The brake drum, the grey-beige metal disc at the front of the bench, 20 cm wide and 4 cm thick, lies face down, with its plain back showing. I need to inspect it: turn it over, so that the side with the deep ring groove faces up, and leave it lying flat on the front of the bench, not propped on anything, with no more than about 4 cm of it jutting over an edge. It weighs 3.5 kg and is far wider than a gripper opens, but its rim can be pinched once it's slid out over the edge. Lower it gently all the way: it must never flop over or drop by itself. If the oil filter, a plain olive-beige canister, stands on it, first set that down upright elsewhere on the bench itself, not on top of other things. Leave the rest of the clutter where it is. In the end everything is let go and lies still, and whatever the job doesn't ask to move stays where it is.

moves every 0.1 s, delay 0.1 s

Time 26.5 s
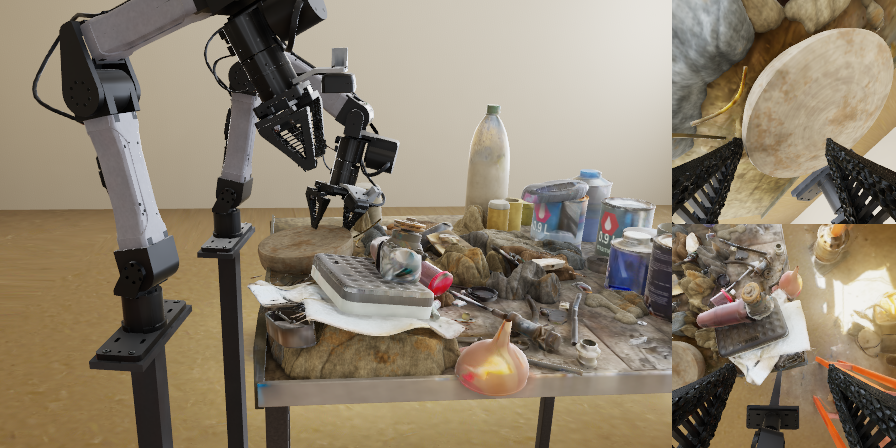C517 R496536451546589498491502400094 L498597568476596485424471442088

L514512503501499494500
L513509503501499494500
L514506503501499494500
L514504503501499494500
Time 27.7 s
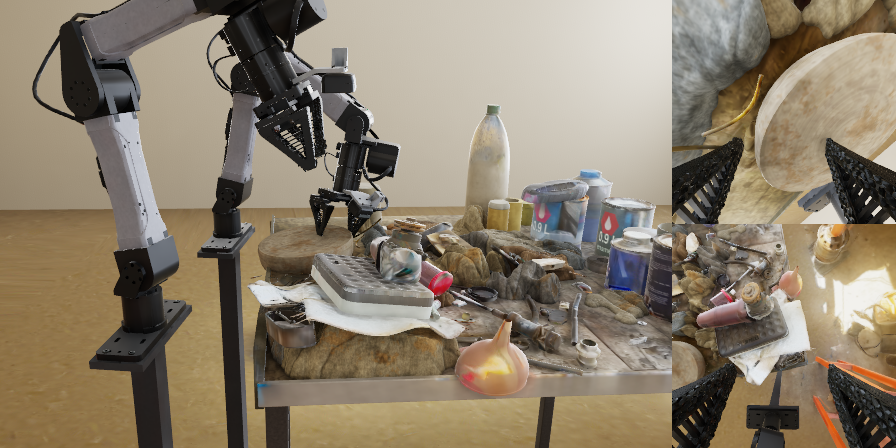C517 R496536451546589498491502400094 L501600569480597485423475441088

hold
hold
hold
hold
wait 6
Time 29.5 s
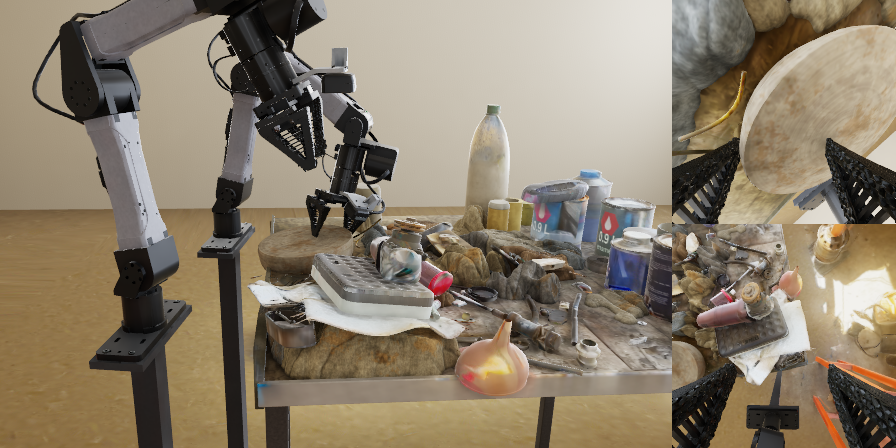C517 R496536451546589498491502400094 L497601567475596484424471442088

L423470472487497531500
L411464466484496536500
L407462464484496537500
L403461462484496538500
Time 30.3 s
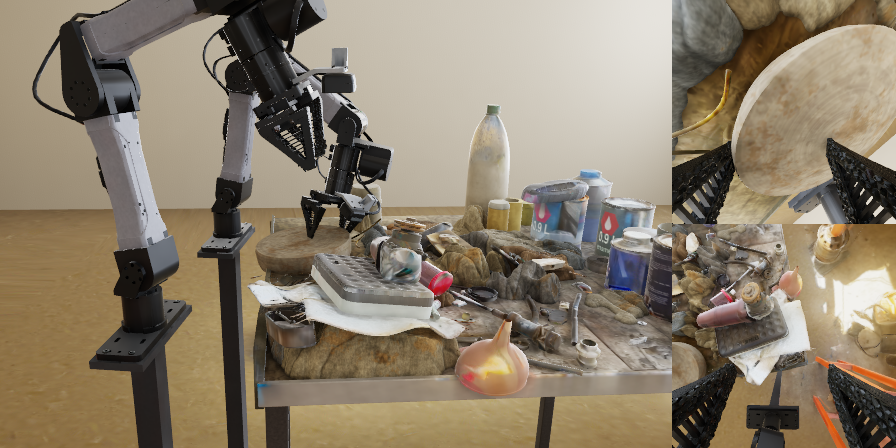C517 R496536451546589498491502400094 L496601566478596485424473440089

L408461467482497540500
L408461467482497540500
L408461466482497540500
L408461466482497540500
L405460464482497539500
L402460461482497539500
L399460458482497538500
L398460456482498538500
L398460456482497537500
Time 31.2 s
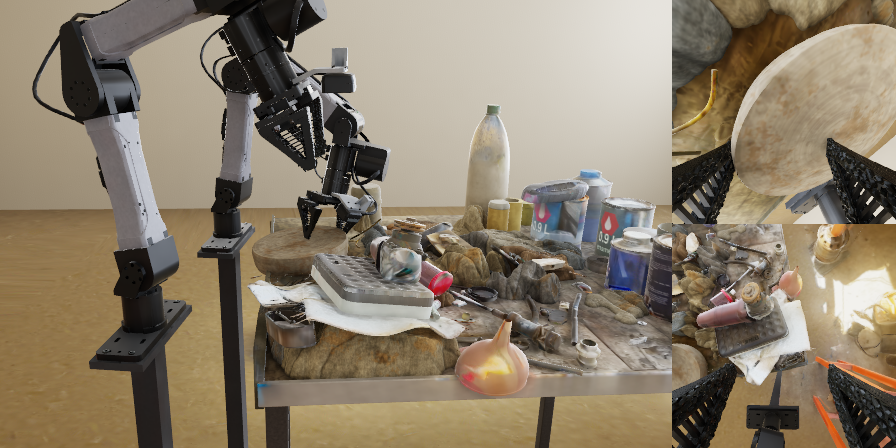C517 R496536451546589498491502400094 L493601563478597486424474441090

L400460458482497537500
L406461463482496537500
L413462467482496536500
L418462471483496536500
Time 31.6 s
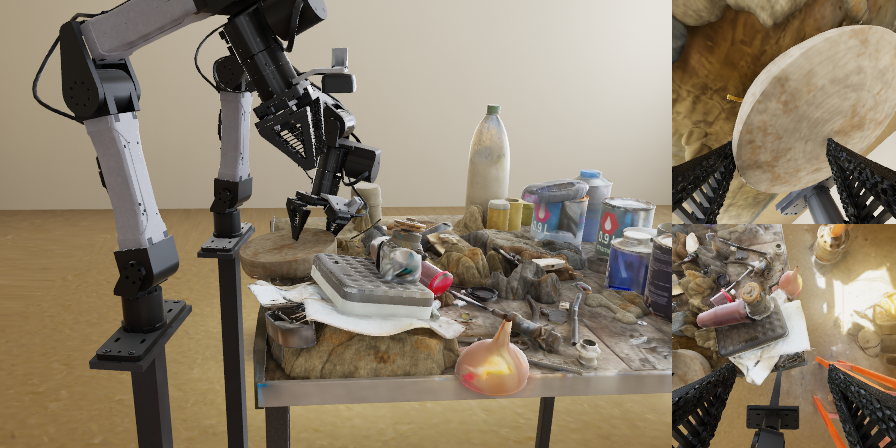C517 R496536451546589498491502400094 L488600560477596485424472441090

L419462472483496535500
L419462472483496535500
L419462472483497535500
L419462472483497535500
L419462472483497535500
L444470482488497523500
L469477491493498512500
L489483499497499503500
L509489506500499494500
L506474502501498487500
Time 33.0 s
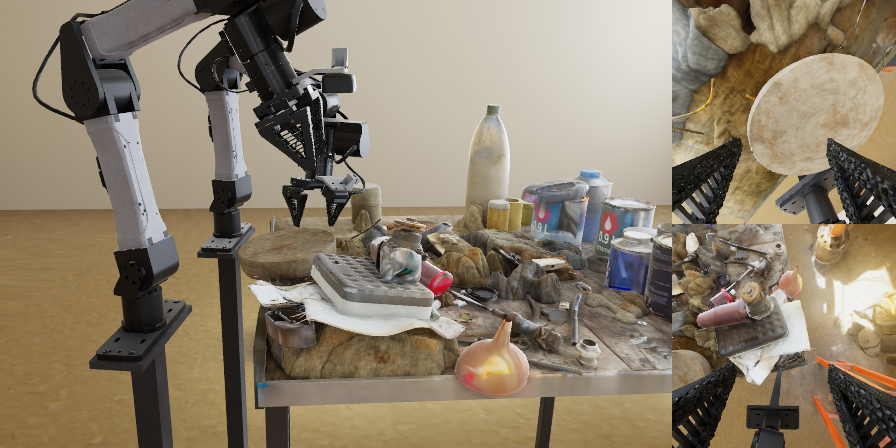C517 R496536451546589498491502400094 L486588554496599490419491441093

L445498479538495490500
L450504488539495482500
L456505493538495473500
L462497496529499463500
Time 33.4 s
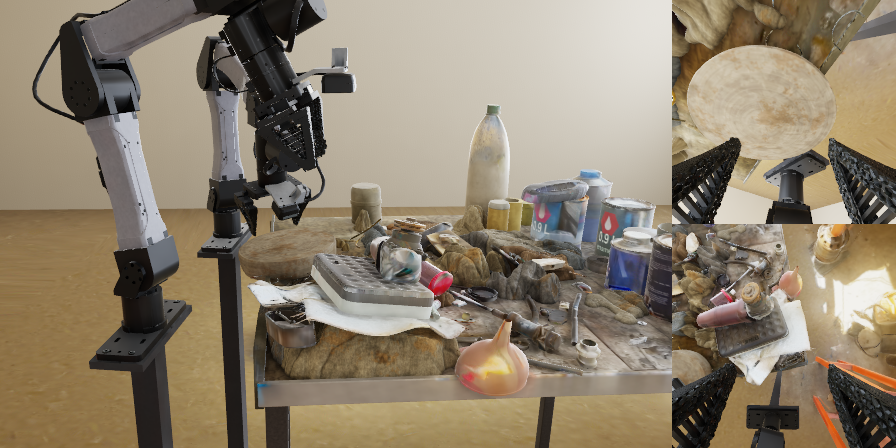C517 R496536451546589498491502400094 L466590542507597525415519451093

L467491495521502457500
L473492494513505453500
L476496493508507451500
L488515497509506451500
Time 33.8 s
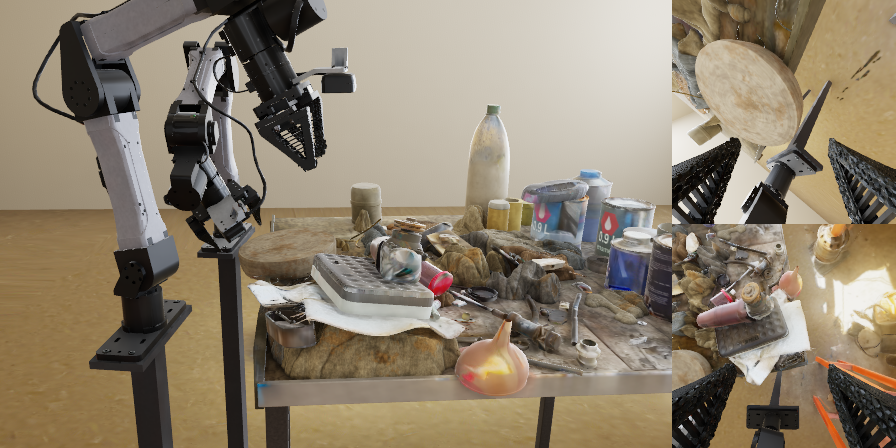C517 R496536451546589498491502400094 L451592536545581538425557467094

L497531499510505452500
L508532504509503459500
L512525505506503467500
L511505502500503479500
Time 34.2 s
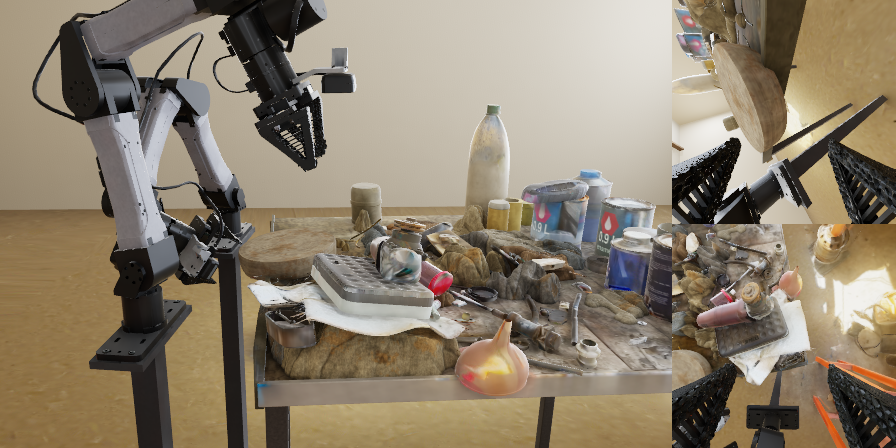C517 R496536451546589498491502400094 L448606537573552545452585480094

L508494499498504486500
L505489499498504491500
L504489500500504493500
L503490501502504494500
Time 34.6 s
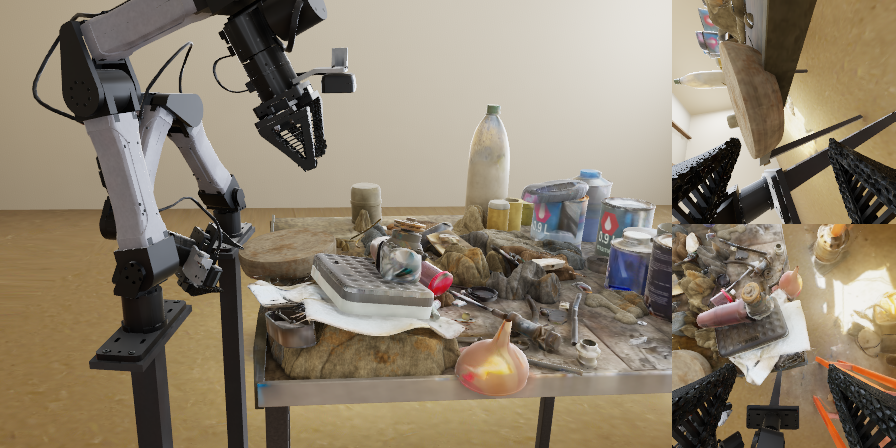C517 R496536451546589498491502400094 L449607536576548544458588477094

L503490502503504495500
L503490503503504496500
L503491504504503497500
L503493504504501498500
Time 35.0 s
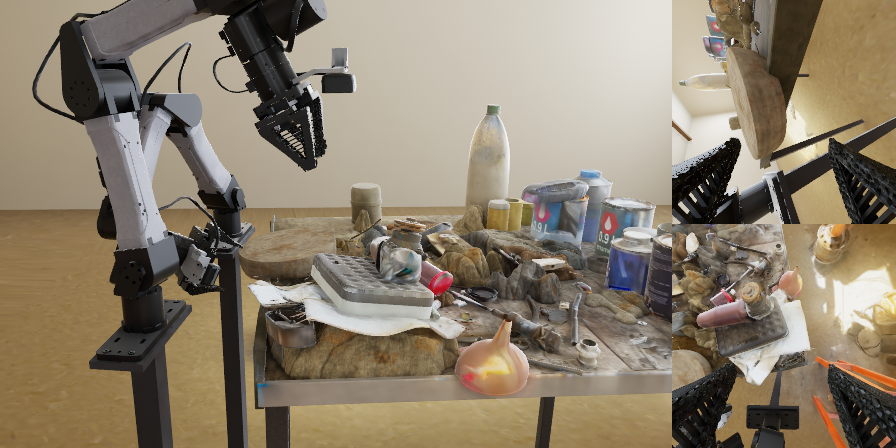C517 R496536451546589498491502400094 L450606536579545541460589478094

L502495504503500499500
L501497504
L501499503
L501500502
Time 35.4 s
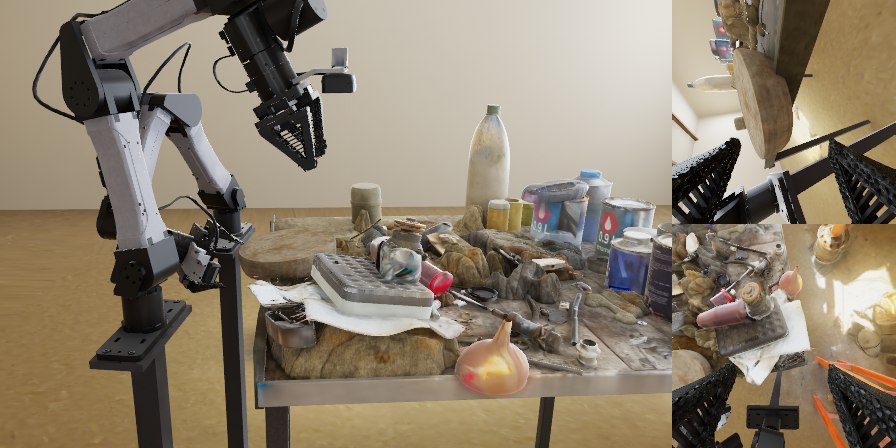C517 R496536451546589498491502400094 L450605536580543542461590480094

hold
hold
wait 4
L507501503501501497494
L516502505503502494494
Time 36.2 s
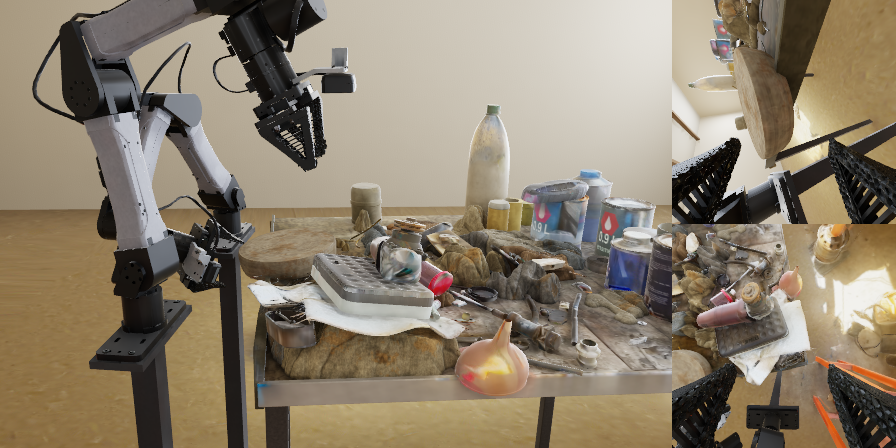C517 R496536451546589498491502400094 L450605537580543542462590481092

L524503507505503491489
L529504506505502489492
L526506505504502490493
L519506503503502492500
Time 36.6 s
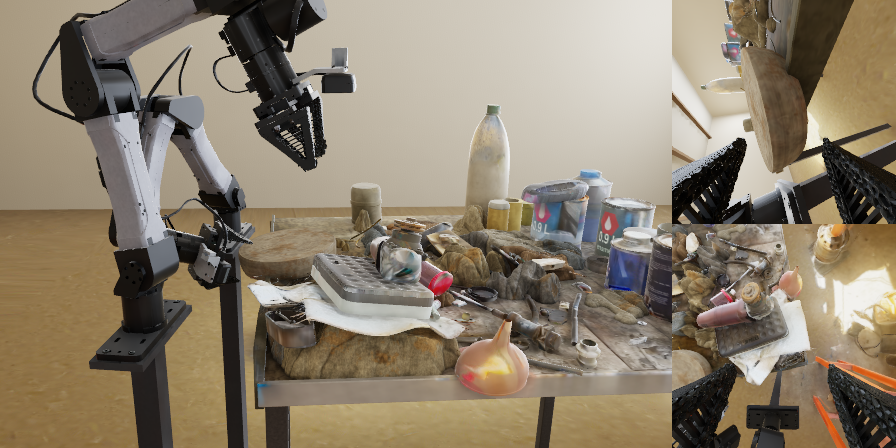C517 R496536451546589498491502400094 L458604540584533543469594488080

L511505500500502495500
L506505498499502497500
L504505499
L503506499
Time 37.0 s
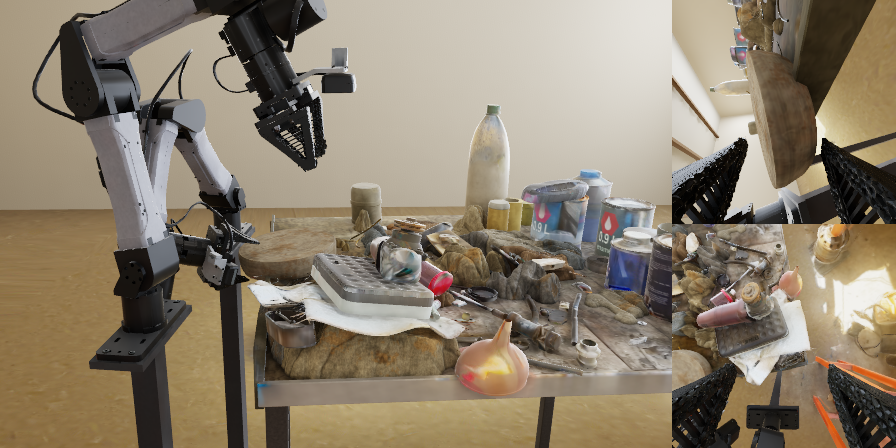C517 R496536451546589498491502400094 L460604540586530542472595489079

L503506500
L502506500
L502506500
L501505500
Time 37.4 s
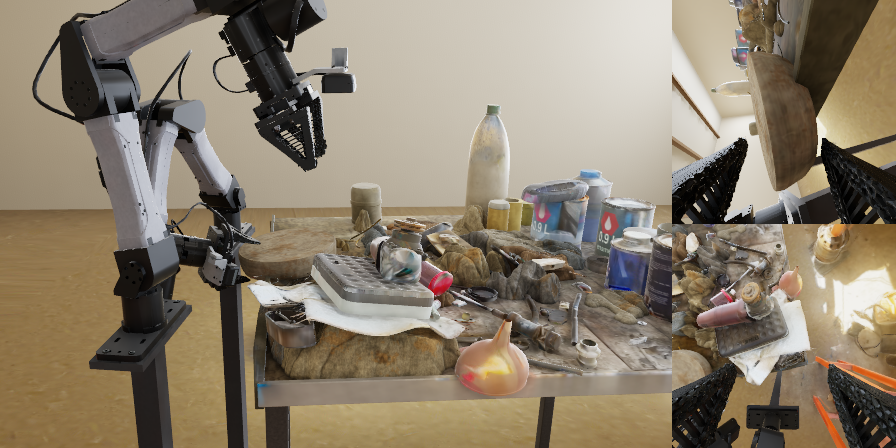C517 R496536451546589498491502400094 L460604540586528542473596490079

L501504499
L500503499
L500503499
L500502499
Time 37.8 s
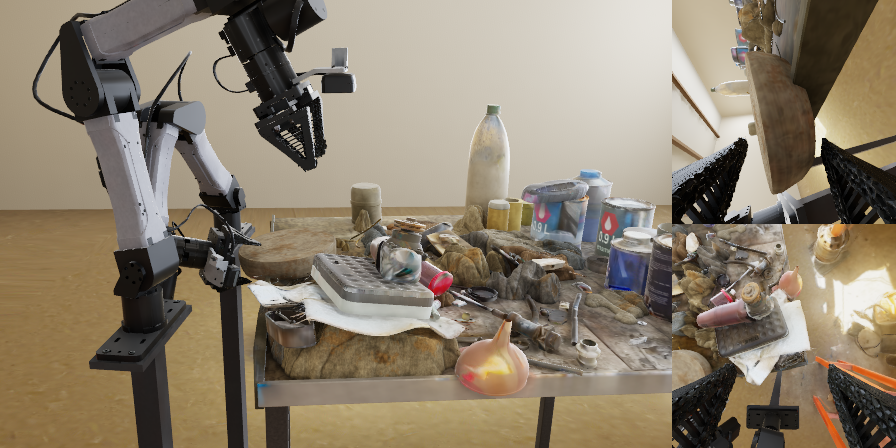C517 R496536451546589498491502400094 L460605540586529542473596489079

hold
hold
hold
hold
L500500500500500500460
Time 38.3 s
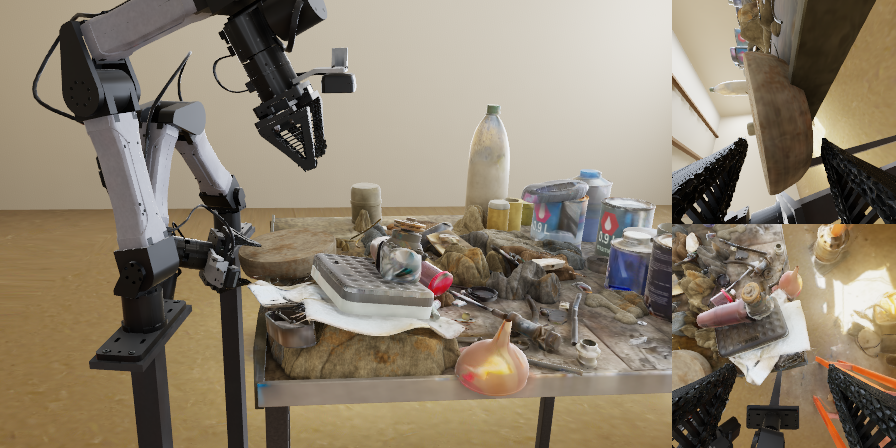C517 R496536451546589498491502400094 L460605540586529542473596488079

L500500500500500500460
L500500500500500500460
L500499500501500500460
L500498500501500499463
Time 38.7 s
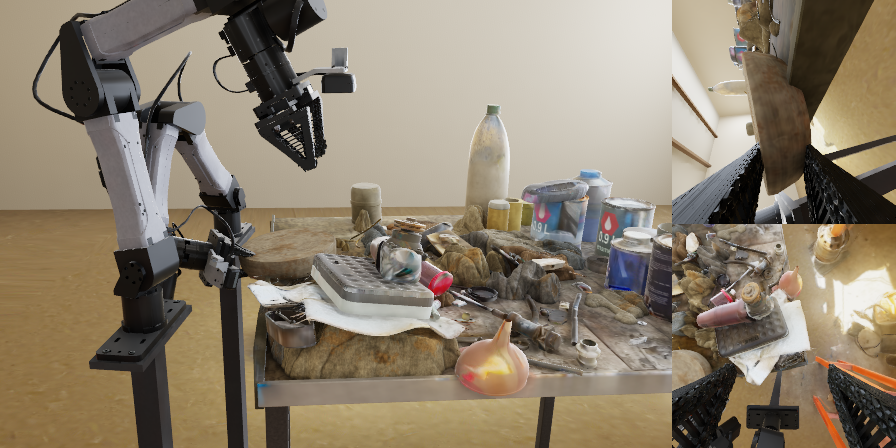C517 R496536451546589498491502400094 L460606540586530541473596488038

L500498500501500499463
L500498500501500499463
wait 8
L502489500499499502490
L504480501497498504490
L507463501494497509490
L510447501491495513490
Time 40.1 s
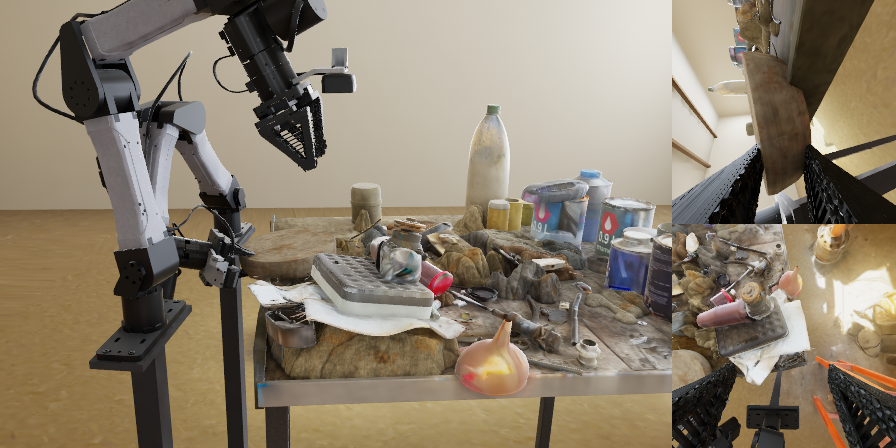C517 R496536451546589498491502400094 L461605540585533541471595486038

L514435504489494515490
L516430508490495515490
L518429515491497517490
L521427519491498517490
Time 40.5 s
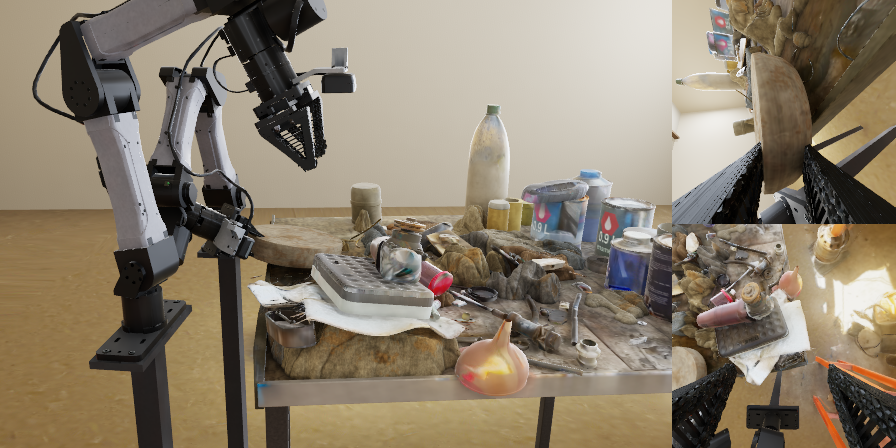C517 R496536451546589498491502400094 L465594538575553541458585467036

L526427526491500520490
L529429530492501522490
L533435535491502523490
L534441540490503523490
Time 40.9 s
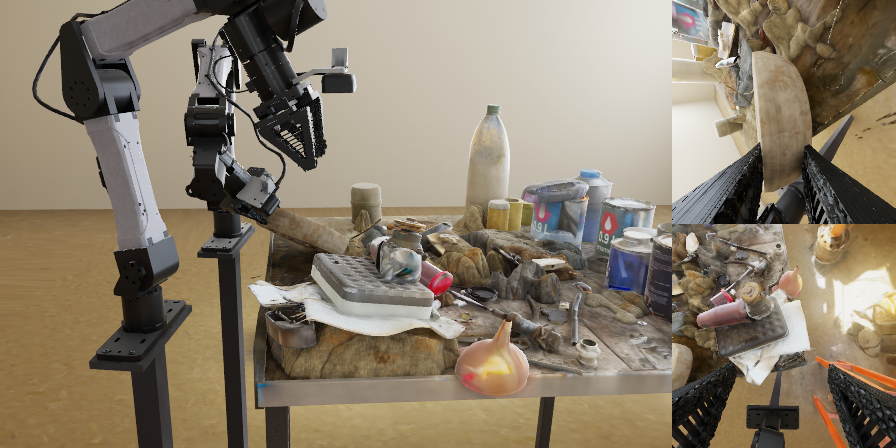C517 R496536451546589498491502400094 L474579542552579531442560445034

L529451541492505520490
L524460539495506516490
L513472529500508509490
L505480521503509503490
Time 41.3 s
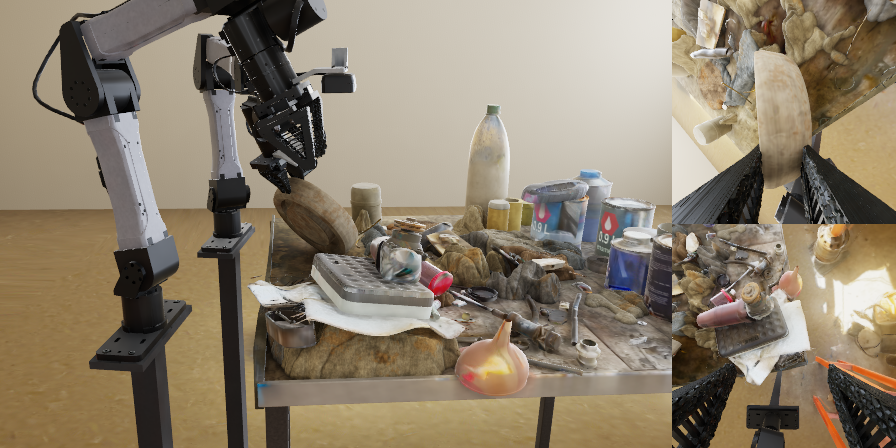C517 R496536451546589498491502400094 L482570549535592521434539436032

L499484517505508500490
L499484516504506498490
L499484515503504498490
L499484515503503498490
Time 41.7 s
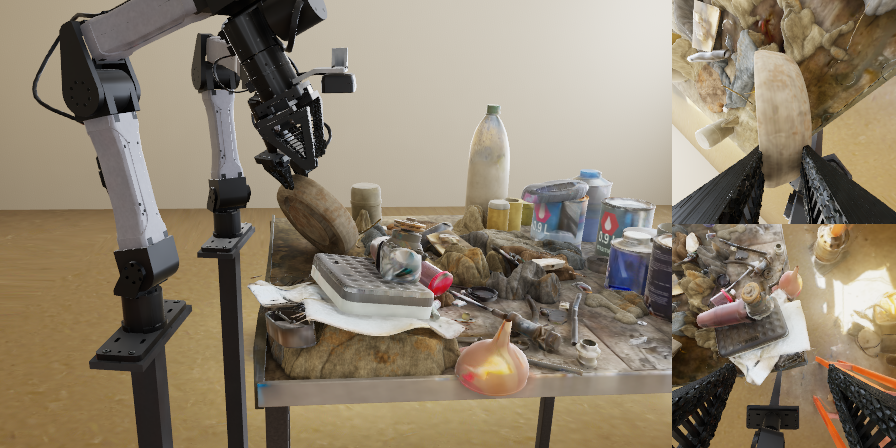C517 R496536451546589498491502400094 L483569550533592520430538439032

L499484515503503497490
L499484515503503497490
L499485515503503497490
L499485515503503497490
L499484515503503497490
L499484515503503497490
L499484515503503497490
L503483521500502499490
L507482527497501501490
L513481535492499503490
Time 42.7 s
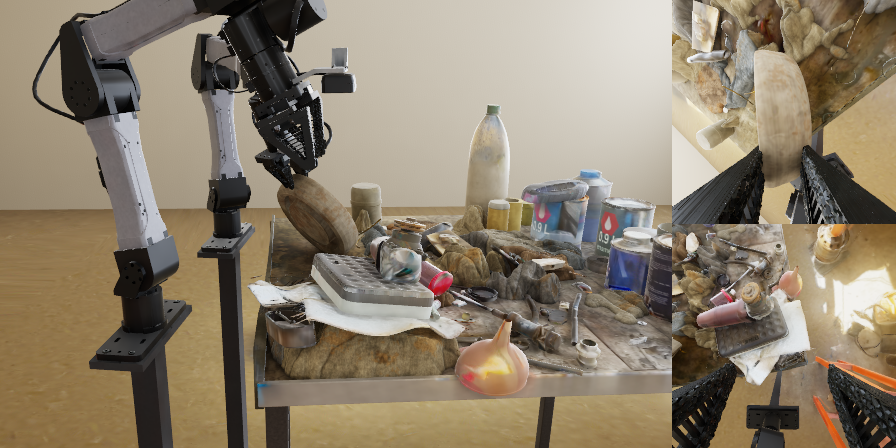C517 R496536451546589498491502400094 L484568552531593518429535439032

L517482538488498505490
L516486540487500505490
L514489537487504504490
L510493533488509502490
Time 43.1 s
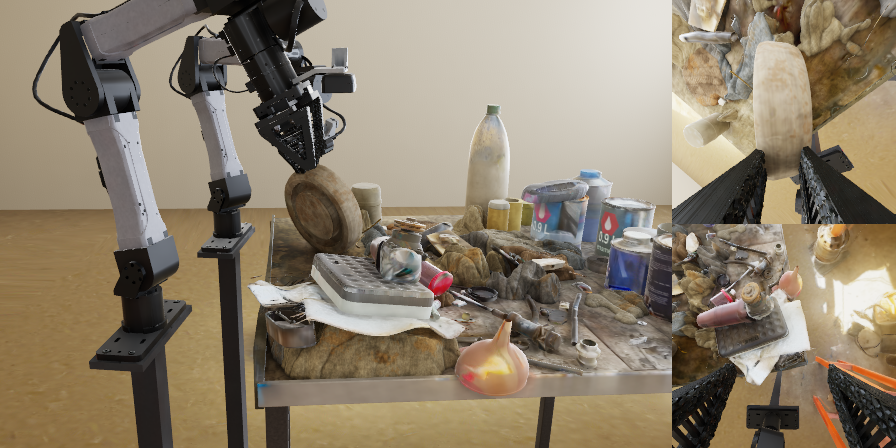C517 R496536451546589498491502400094 L488565565522597505432519429029

L507495536491511500490
L503497539494518499490
L501498540496524498490
L504499536498531496490
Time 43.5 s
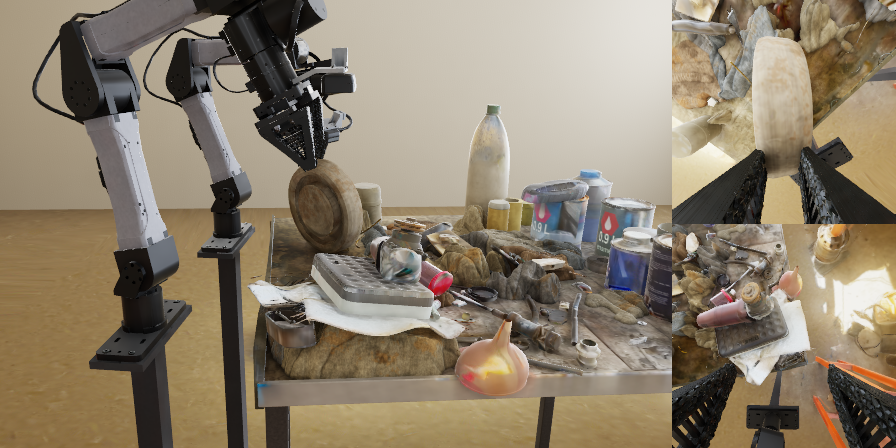C517 R496536451546589498491502400094 L487565577514599491427504432029

L508499528498536494490
L513499520502540492490
L516499516505540493490
L517499512507537493490
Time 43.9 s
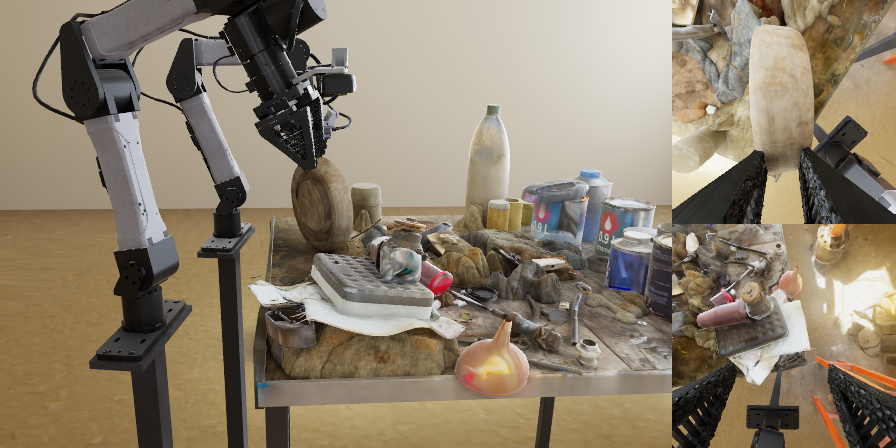C517 R496536451546589498491502400094 L487565583511598482413500450029

L518500512507532493490
L516500512506522492490
L515500511506515493490
L515500510506509493490
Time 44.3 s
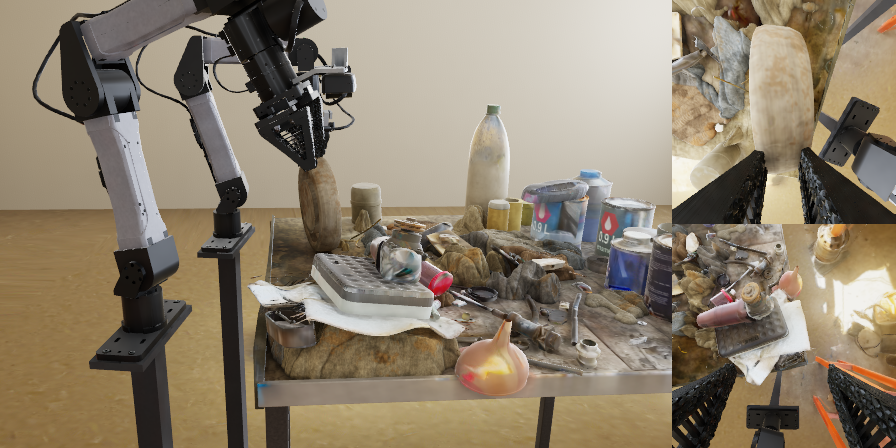C517 R496536451546589498491502400094 L487565584507598480403502475029

L515500510506507493490
L515500510506505493490
L515500510506504493490
L515500510506503494490
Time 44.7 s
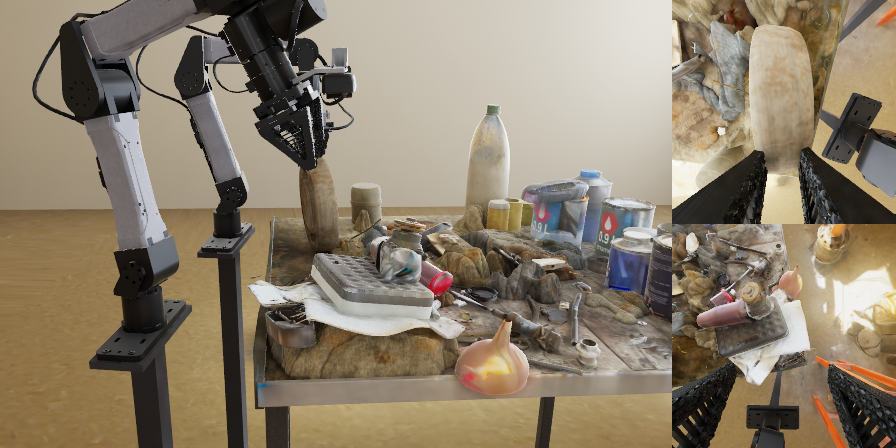C517 R496536451546589498491502400094 L487565584507598479402502478029

L515500510506502494490
L517499507507507495490
L518498503508511497490
L520496498512518498490
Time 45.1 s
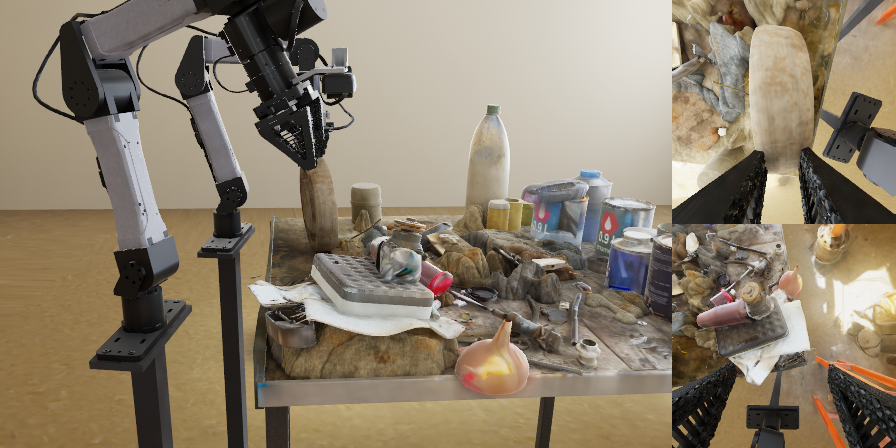C517 R496536451546589498491502400094 L488565584506598480402501480029

L521495495515524498490
L521495493516527496490
L520495493516526495490
L517496489516526494490
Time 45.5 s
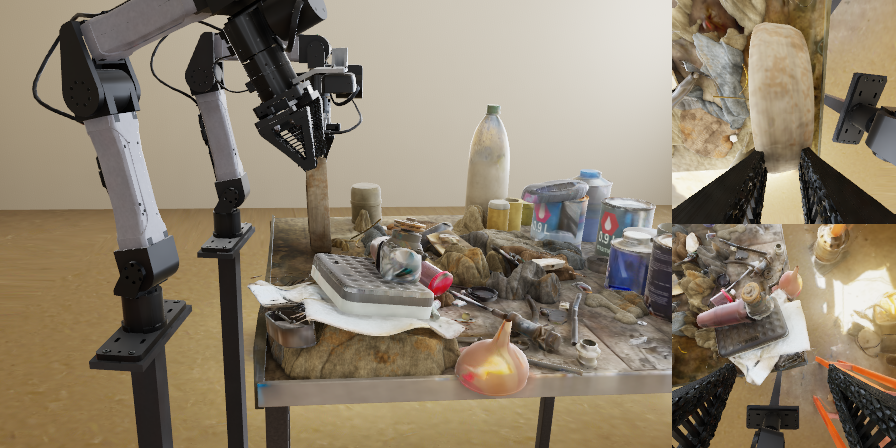C517 R496536451546589498491502400094 L491565582499600494400500505029

L515495483515527493490
L513495478514527493490
L511496476513526493490
L510497475512526494490
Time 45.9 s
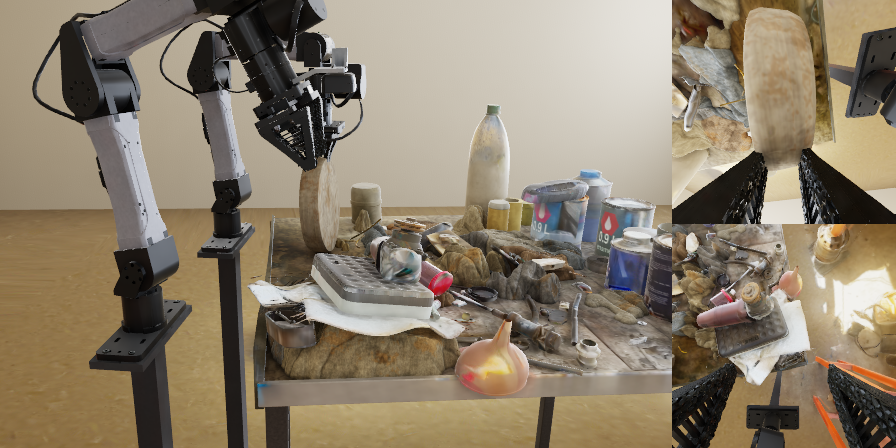C517 R496536451546589498491502400094 L492563578504599513405500532029

L509498475512526494490
L510499475512527495490
L511499476513527495490
L512500477514527496490
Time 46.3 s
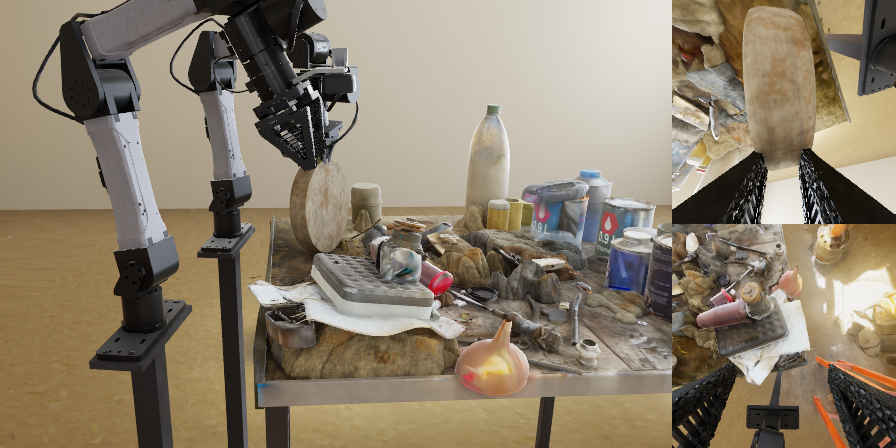C517 R496536451546589498491502400094 L492563573512596526416496555029

L514500478515526496490
L516501478516526496490
L519501478517526495490
L520502477518526494490
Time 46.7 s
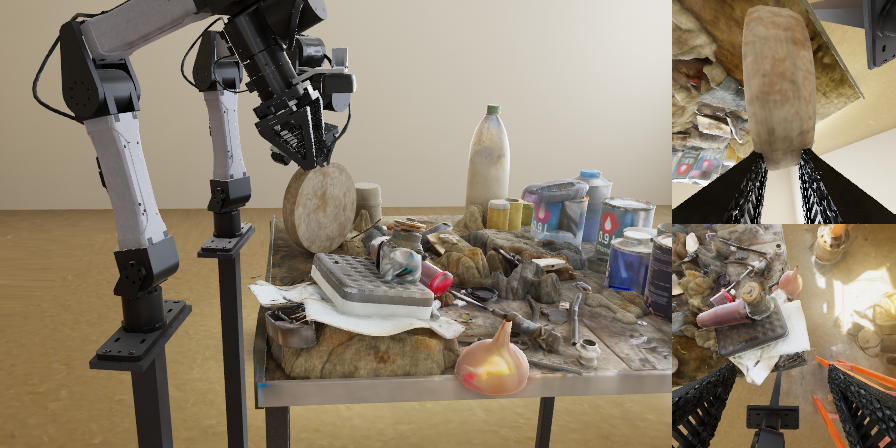C517 R496536451546589498491502400094 L492563567520591536433486573029

L522503475519525493490
L522504473519525493490
L523505472519525492490
L523506471519525491490
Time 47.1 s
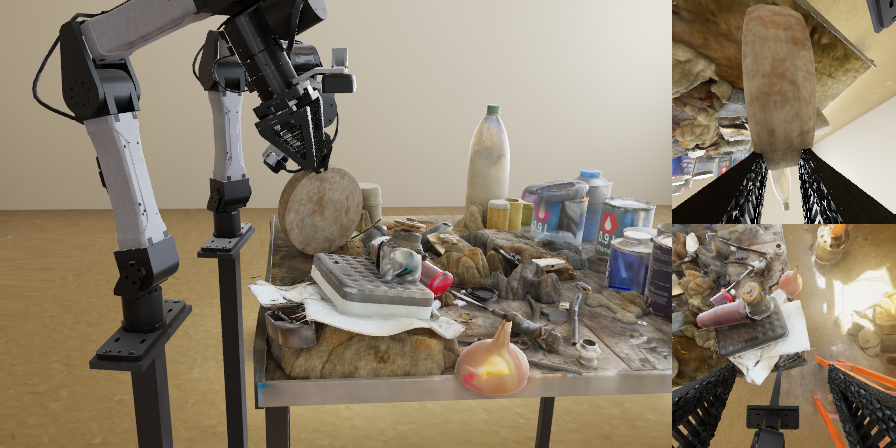C517 R496536451546589498491502400094 L492564560530584545455471584029

L522507469519525490490
L519509468519525490490
L515510467518525489490
L509511468518524489490
